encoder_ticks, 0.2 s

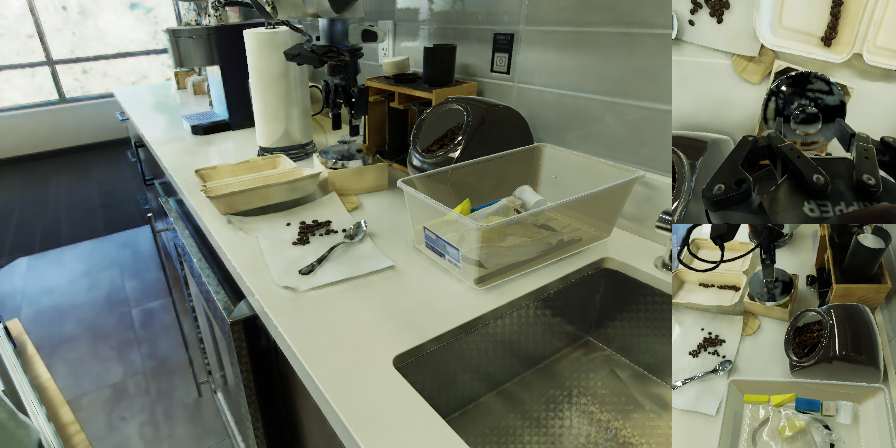R joints 5 57 20 -56 -18 110 35, 747 216 126, -2 0 -100, 22 98 0, 65. Camera 79 -440 377, 61 65 -45, 70 -71 -6
2107,2694,2275,1414,1842,3295,2442,65

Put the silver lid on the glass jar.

2114,2720,2269,1425,1832,3317,2445,66
